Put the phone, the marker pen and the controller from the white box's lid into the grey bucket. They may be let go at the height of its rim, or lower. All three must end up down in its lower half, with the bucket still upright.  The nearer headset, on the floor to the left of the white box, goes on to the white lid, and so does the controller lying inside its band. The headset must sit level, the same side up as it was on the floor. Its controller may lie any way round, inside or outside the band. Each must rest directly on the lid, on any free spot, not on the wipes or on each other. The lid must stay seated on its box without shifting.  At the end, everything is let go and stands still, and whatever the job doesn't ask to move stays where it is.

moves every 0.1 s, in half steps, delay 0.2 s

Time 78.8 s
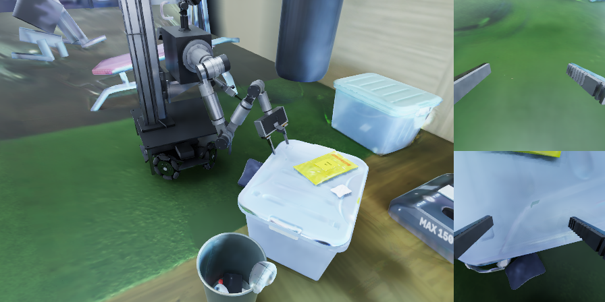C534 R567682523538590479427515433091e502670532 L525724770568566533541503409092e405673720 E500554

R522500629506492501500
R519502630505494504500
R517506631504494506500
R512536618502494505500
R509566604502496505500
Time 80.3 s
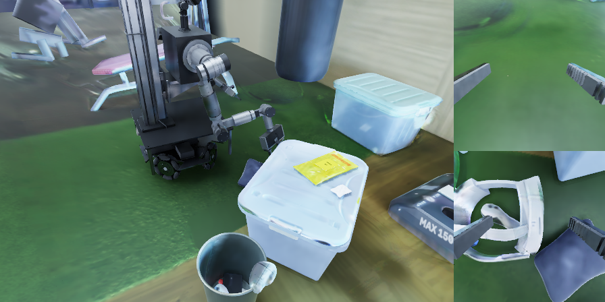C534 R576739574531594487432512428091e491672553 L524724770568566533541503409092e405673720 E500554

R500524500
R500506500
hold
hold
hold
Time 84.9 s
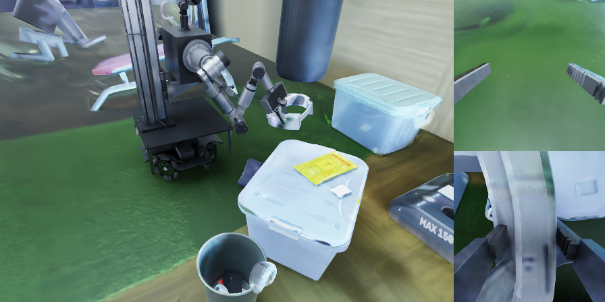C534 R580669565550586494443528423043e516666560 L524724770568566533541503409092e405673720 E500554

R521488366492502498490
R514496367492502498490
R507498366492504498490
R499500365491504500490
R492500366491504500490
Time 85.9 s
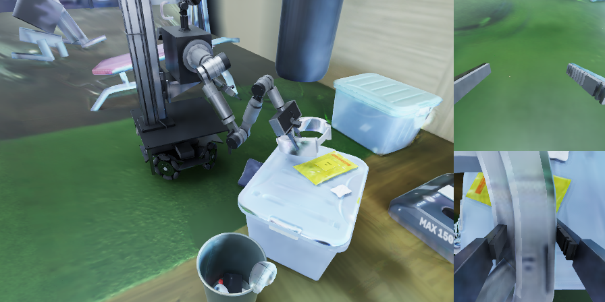C534 R581665496550584479441515421043e518663521 L524724770568566533541503409092e405673720 E500554

R444498379494504504490
R435500384497504505490
R432500386501504507490
R425502392508502515490
R419506396517502521490
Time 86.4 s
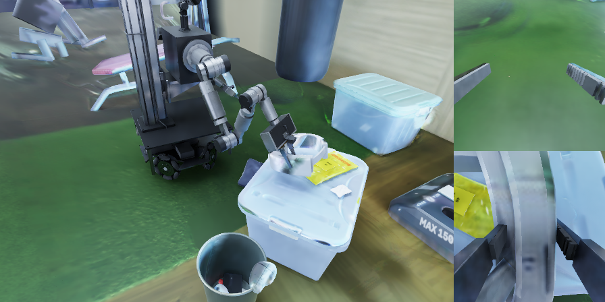C534 R566665464545586474439508421043e508659504 L524724770568566533541503409092e405673720 E500554

R415518403520500518490
R414528409520498514490
R434542434514500509490
R454550456505502504490
R476542480
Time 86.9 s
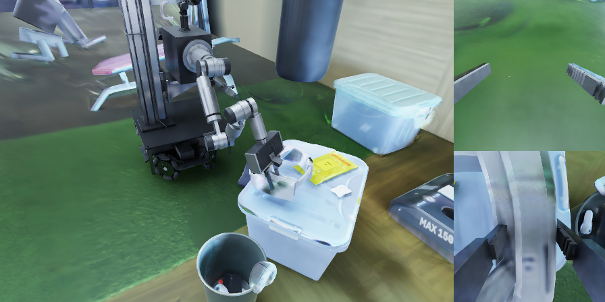C534 R545670438532594487439510422043e500649488 L524724770568566533541503409092e405673720 E500554

R490532493
R499524497
R500520500
R500510500503500499539
R500504500503500499539
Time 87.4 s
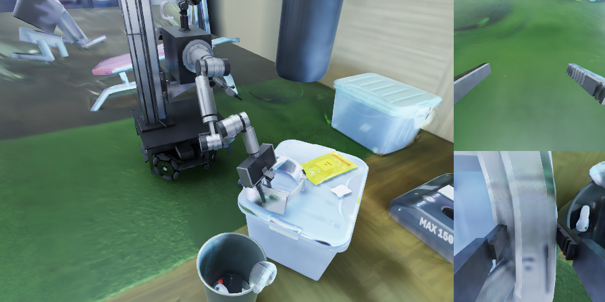C534 R539679433530595488438510422043e495651489 L525724770568566532541503409092e405673720 E500554

R500500500500500500534
R500500500500500500521
R500500500500500500508
hold
hold
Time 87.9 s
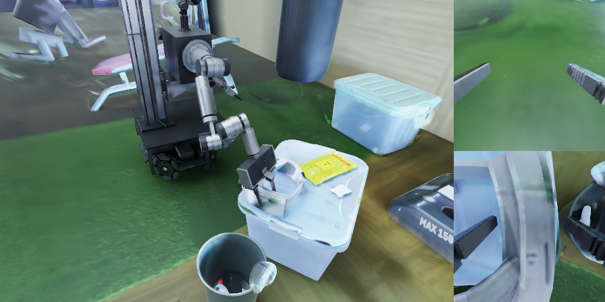C534 R540679433531594489438511423081e496651489 L525724770568566532541503409092e405673720 E500554

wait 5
R502484501
R502466501
R517448510498496499500
R533440520497492501500
R564442538497490501500
R588446554497490501500
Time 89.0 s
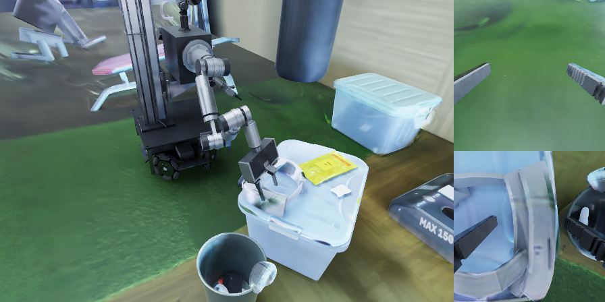C534 R542671435531594489439510421081e498648486 L525724770568566532541503409092e405673720 E500554

R599460567496488500500
R602472575496486498500
R600482584496484498500
R598486585496484500500
R592494591496484500500
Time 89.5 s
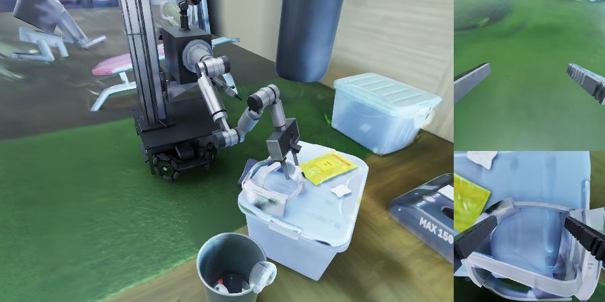C534 R563661449532594489447508416081e510643485 L525724770568566532541503409092e405673720 E500554

R590498596496482500500
R582500604496480500500
R576498608495478497500e546500530
R566498614495478497500e545502536
R557500619494476499500
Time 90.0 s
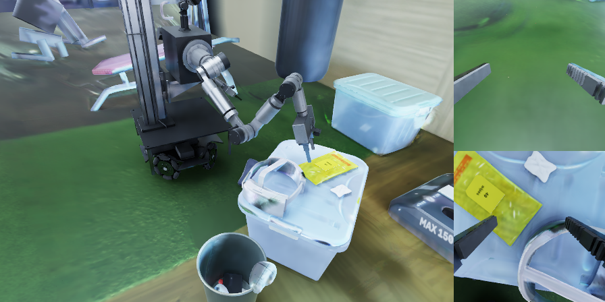C534 R589659477533594491462504407081e525643493 L525724770568566532541503409092e405673720 E500554

R547498623494476499494
R539498626495476497494
R528500630495476497500
R519500632495476497500
R507500633495476497500
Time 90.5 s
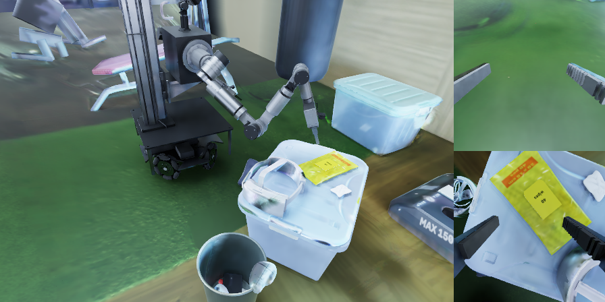C534 R601659505536593493481499402077e536644505 L525724770568566532541503409092e405673720 E500554

R499500632496478498500
R488506631496480498500
R481512632495480496500
R472526628495480496500
R467534624496480498500
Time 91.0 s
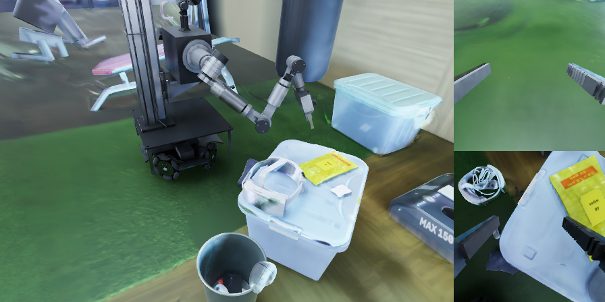C534 R602660544539592496503495400076e543648525 L525724770568566532541503409092e405673720 E500554

R462550617496480498500
R460560611497482497500
R459578598496484498500
R462592586496484498500
R466608568496484498500
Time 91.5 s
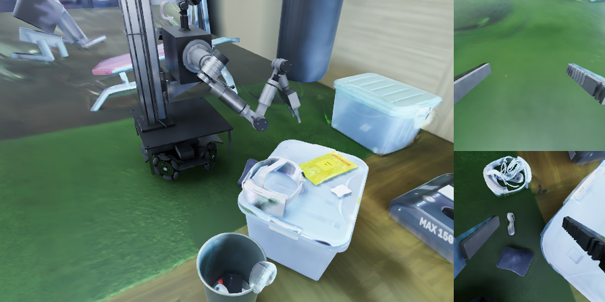C534 R593672574542591500520491402076e536656540 L525724770568566532541503409092e405673720 E500554

R471620553498484499500
R479628532498486499500
R486630520499488497500
R492632507498494499500
R496634500
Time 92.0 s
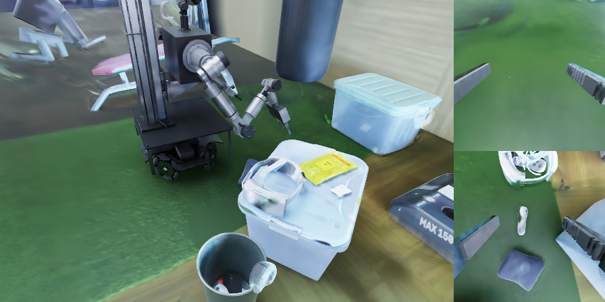C534 R586702589544590505533489406076e518667539 L525724770568566533541503409092e405673720 E500554

R498634499
R496634498
R496622498
R498610499
R499580502
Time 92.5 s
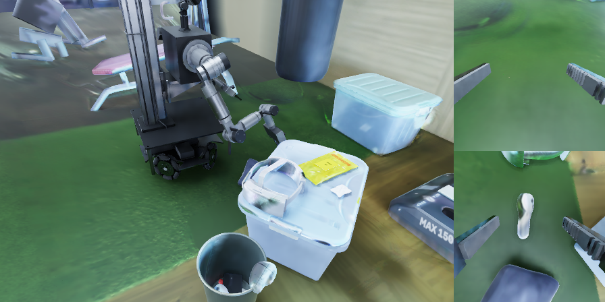C534 R586736590544590504534488407076e506671534 L525724770568566533541503409092e405673720 E500554

R497554501
R500524500
R500506500
hold
hold
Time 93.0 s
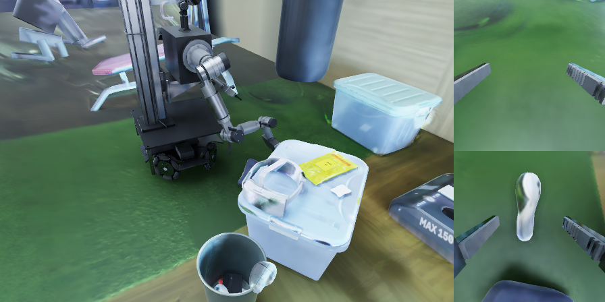C534 R585752589543590504534488407076e504672536 L525724770568566533541503409092e405673720 E500554

R505514504500504500500
R510528507500510500500
R518546508500510500500
R524556509501506498500
R527560504
R530560503
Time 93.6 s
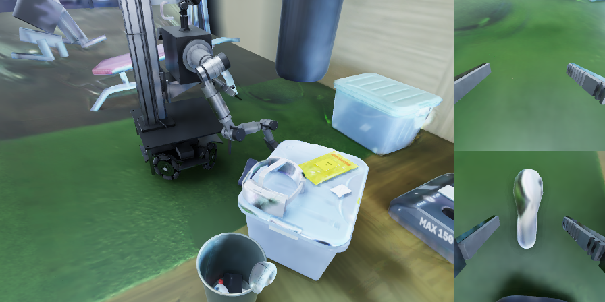C534 R588759590544590502529488405076e506672541 L525724770568566532541503409092e405673720 E500554

R525546503
R518530504
R513522501
R510520502
R505510503500500500460
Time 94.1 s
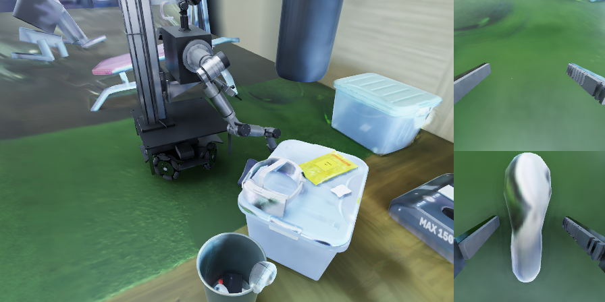C534 R594771590544590501528488405076e512670547 L525724770568566532541503409092e405673720 E500554

R502502501500500500460
R500500500500500500460
R500500500500500500460
R500502500500500500460
R500502500500500500460
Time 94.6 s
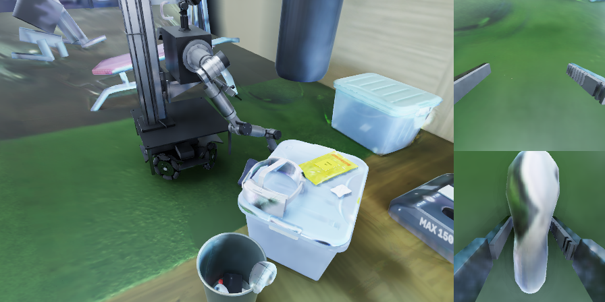C534 R595773591544590501528488405043e513669549 L525724770568566532541503409092e405673720 E500554

R500500500500500500460
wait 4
R500486500
R500470500
R500452500
R501438498
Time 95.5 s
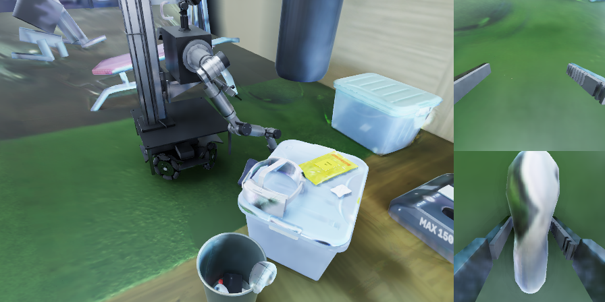C534 R594771591544590502528488405043e512670548 L525724770568566532541503409092e405673720 E500554

R501410498
R500388500
R498376499
R501372498
R501370498
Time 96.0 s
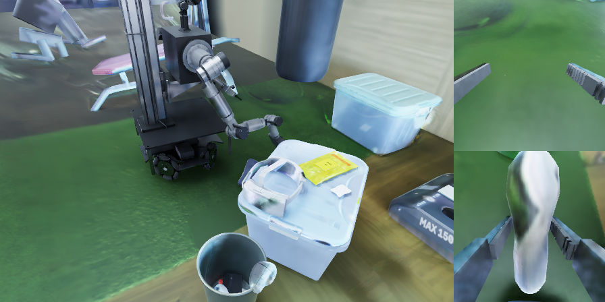C534 R595748592544590502528488405043e510670542 L525724770568566533541503409092e405673720 E500554

R500370500
R501370498500504500490
R503368495
R501370478500508500490
R502372468501512498490
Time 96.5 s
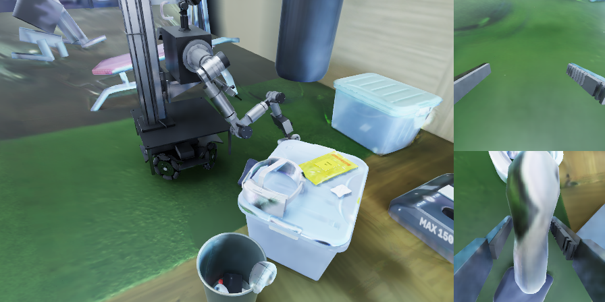C534 R594714591544590501527488405043e516668542 L525724770568566532541503409092e405673720 E500554

R501388441501512498490
R499398420500512500490
R499424398500514500490
R499446383501516498490
R498472371500516500490
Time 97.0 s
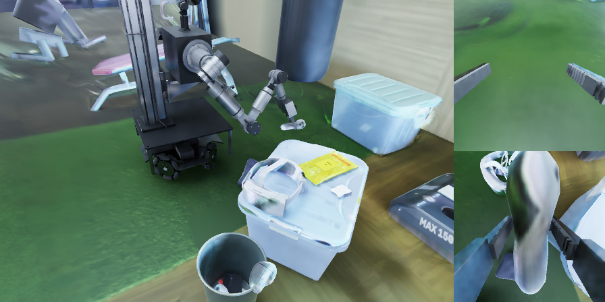C534 R594686579543590497518487403043e528663543 L524724770568566533541503409092e405673720 E500554

R497488369500514500490
R496504368500512500490
R496514368498512499490
R496526395497510501490
R497534421499506502490
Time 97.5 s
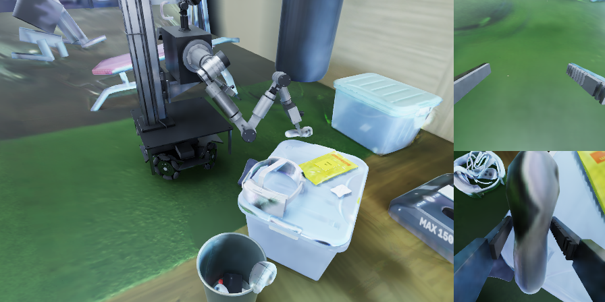C534 R594679543543590491505488401043e525661523 L524724770568566533541503409092e405673720 E500554

R498532457
R499526479
R499522493
R499522497500502500490
R500512500500502500532
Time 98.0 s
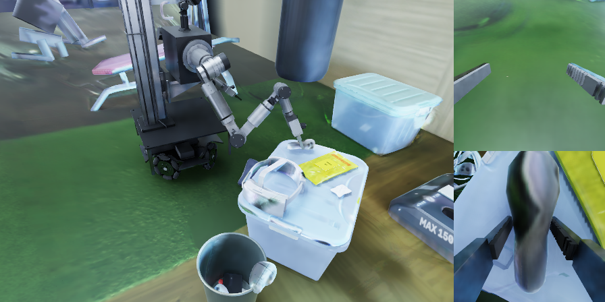C534 R593685528543590489500487401043e515661512 L525724770568566532541503409092e405673720 E500554

R500504500500500500532
R500500500500500500528
R500500500500500500515
hold
hold
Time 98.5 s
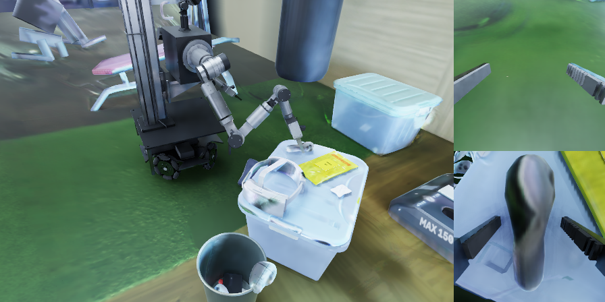C534 R593688528542590489500487401073e514662512 L525724770568566532541503409092e405673720 E500554

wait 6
R498486499
R500470500
R502450501
R503434499
R503420499
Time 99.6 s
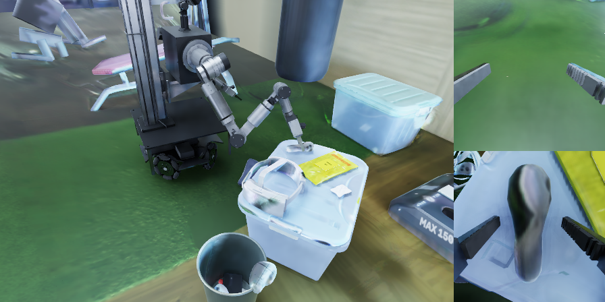C534 R593683528542590489500488401074e517661512 L525724770568566532541503409092e405673720 E500554

R500412500
R502430501
R503452499
R500478500
R500494500
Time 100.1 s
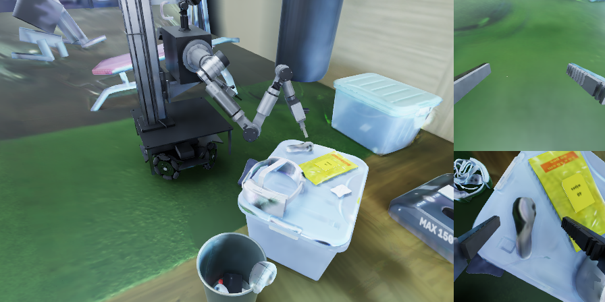C534 R593665528543590489500488401074e531653513 L525724770568566532541503409092e405673720 E500554

hold
hold
hold
hold
hold
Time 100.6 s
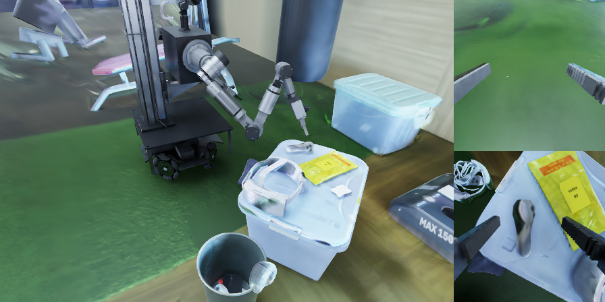C534 R593663528543590489500488401074e533651514 L525724770568566532541503409092e405673720 E500554

hold
hold
hold
hold
hold
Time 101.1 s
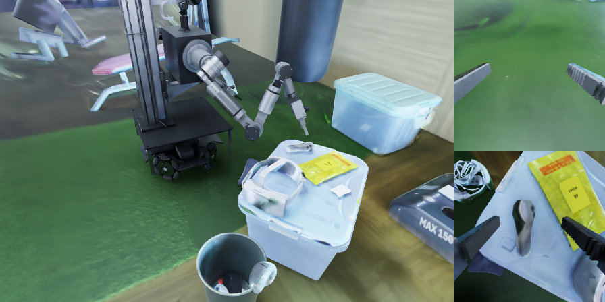C534 R593663528543590489500488401074e533651514 L525724770568566532541503409092e405673720 E500554

hold
hold
hold
hold
hold
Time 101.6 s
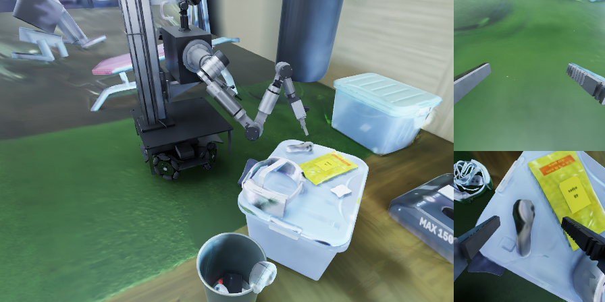C534 R593663528543590489500488401074e533651514 L525724770568566532541503409092e405673720 E500554

done
